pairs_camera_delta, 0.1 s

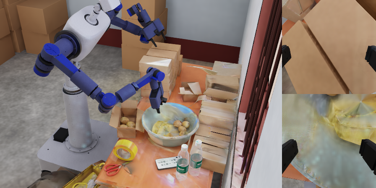R 116 83 1918, 22 74 64, -25 67 -69, 66. L 135 -370 2208, 51 79 33, -74 60 -29, 82. Camera 1293, 0 -83 -56

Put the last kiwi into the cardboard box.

R: position x=+57 y=+33 z=+12 rotation rx=+2.4 ry=+5.4 rz=-2.5 grip=+1 | L: position x=+0 y=+0 z=+0
